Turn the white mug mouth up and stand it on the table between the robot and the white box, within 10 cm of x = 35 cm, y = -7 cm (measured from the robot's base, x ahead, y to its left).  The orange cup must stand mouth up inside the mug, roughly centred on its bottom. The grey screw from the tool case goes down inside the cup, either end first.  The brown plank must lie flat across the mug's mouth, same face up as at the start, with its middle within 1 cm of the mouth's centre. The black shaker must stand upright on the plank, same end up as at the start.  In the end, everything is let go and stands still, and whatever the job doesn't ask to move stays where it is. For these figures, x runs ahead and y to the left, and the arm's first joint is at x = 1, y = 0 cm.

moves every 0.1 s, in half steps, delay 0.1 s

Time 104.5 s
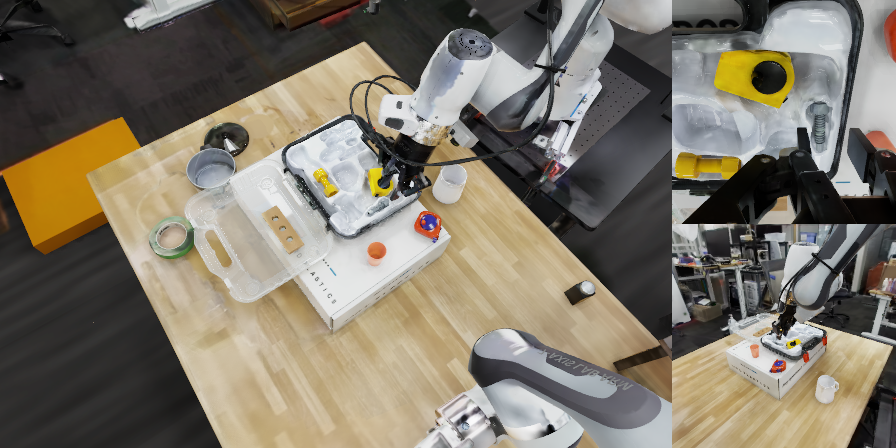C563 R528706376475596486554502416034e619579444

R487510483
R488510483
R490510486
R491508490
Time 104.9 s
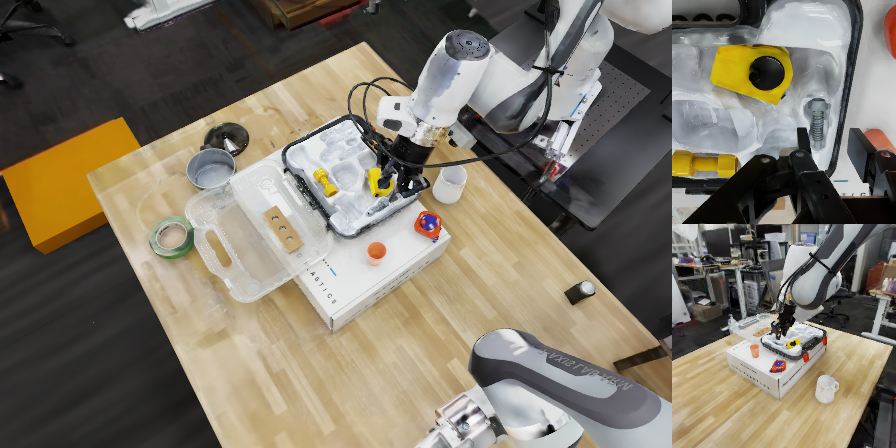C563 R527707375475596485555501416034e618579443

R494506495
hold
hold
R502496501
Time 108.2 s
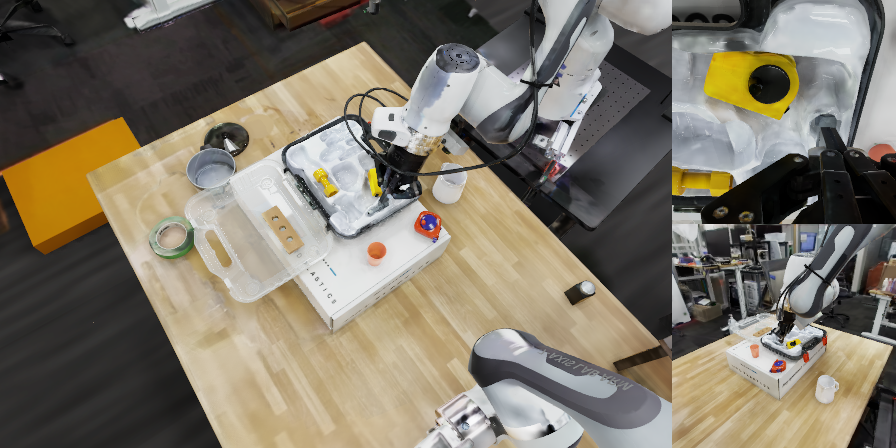C563 R526713375476596485557501418000e614582440

R493528498
R493528498
R493528498
R493528496
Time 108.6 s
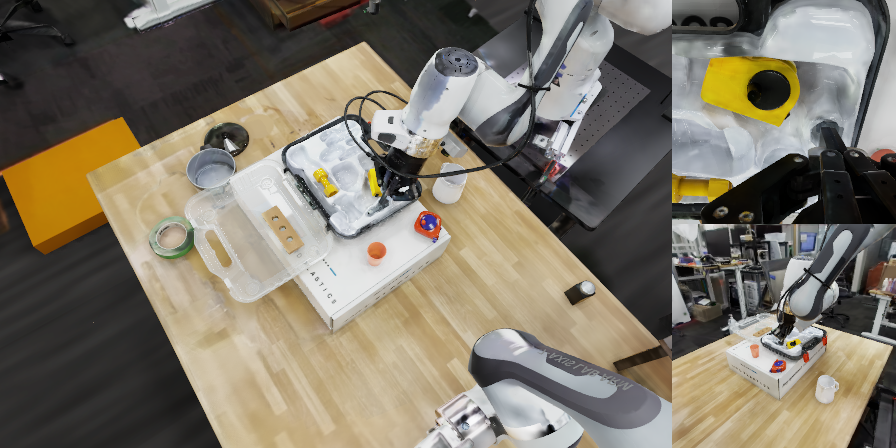C563 R526715375476596485557501418000e613583439

R493530496
R495532497
R500500500
hold
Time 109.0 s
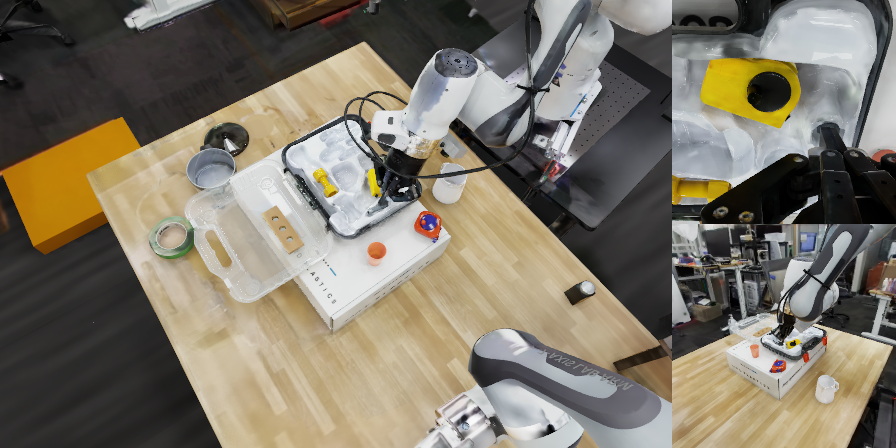C563 R526716375476596484557501418000e613583439

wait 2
R501482502503500497500
R501462502505500494500
R500448500509500487500
R498440499512500484500
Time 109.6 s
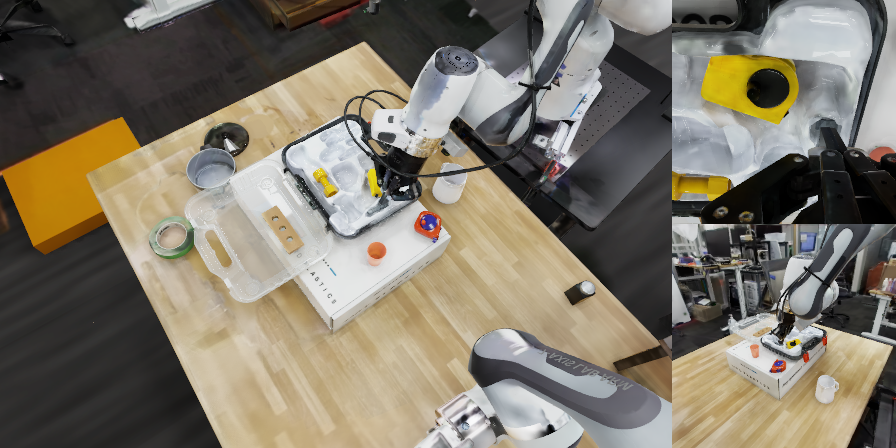C563 R526714375477596485557501418000e614582440

R493454496520500475514
R488472493524500468511
R482488489526500463517
R474502483528500460509
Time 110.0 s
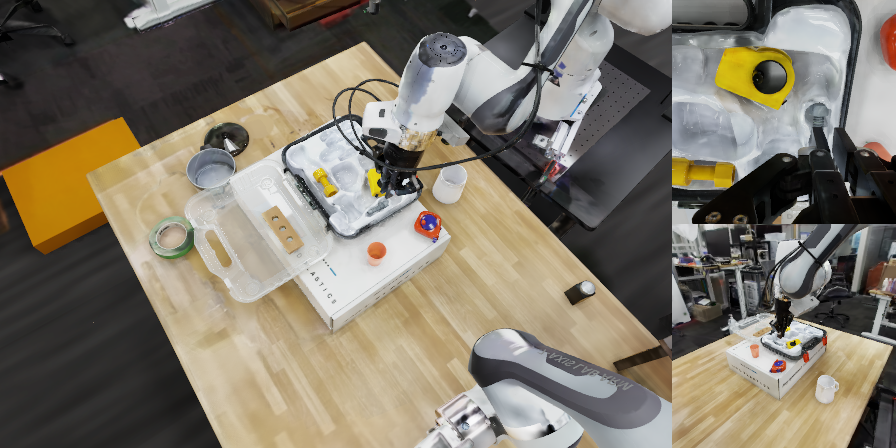C563 R527705375489599494557501418013e615581441

R470514476530500460516
R467520472529500458509
R466526469529500458515
R466528469527500458508
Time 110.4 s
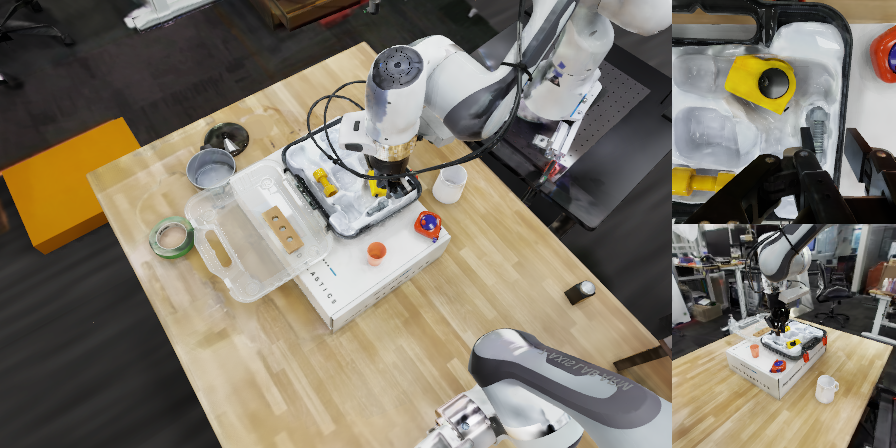C563 R526703375509599509558502418030e608587436

R469534472523500466507
R472540477519502473500
R477542480515502479500
R485538484513502481500
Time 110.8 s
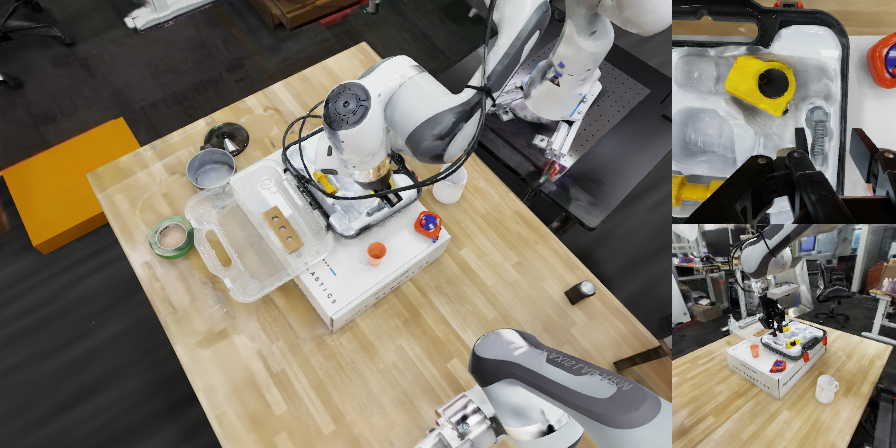C563 R524705374523595519558502419038e599597429

R487528485509502487500
R490520486506502492500
R492516488505502494500
R495512491
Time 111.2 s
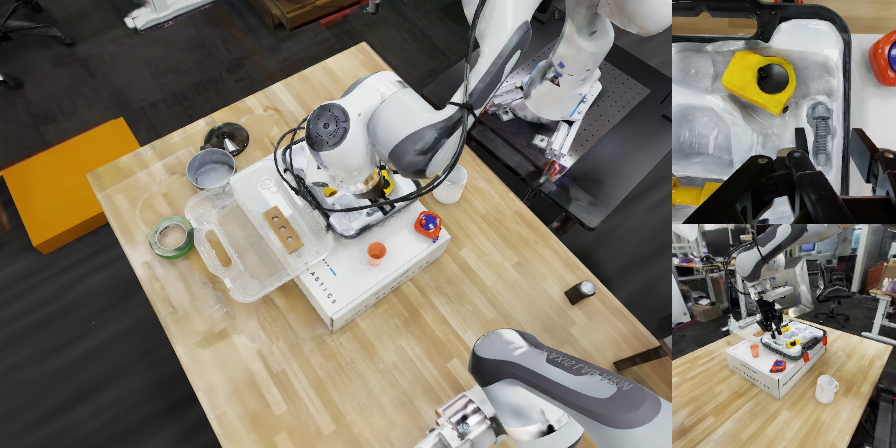C563 R523708373529593523558502419038e594604426

R496512493
R498514494
R498514494
R499512496
